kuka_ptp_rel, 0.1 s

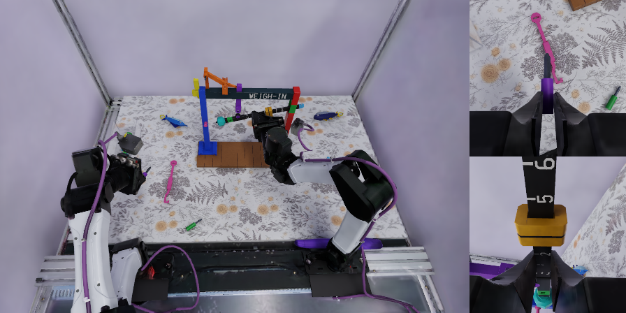R joints 36 99 48 51 36 75, 439 -70 225, 100 2 0, 1 -26 -97, 16. L joints 15 41 49 -52 29 25, 210 290 209, 74 -32 -60, -39 -92 0, 12. Camera -199 42 899, 57 -4 -82, -3 -100 2

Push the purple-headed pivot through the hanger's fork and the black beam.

R: PTP_REL {A1 0.00, A2 0.03, A3 0.05, A4 0.02, A5 -0.01, A6 0.00}
R: GRIP(0.0)
L: GRIP(0.0)
